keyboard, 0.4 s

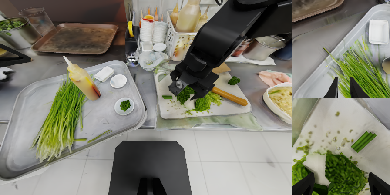R 133 271 186, -5 100 -3, -66 0 75, 70. L -368 177 240, 28 75 60, 90 1 -43, 15. Base. Camera 340, 0 86 50, 100 0 0

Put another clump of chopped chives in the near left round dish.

R> d1 w3
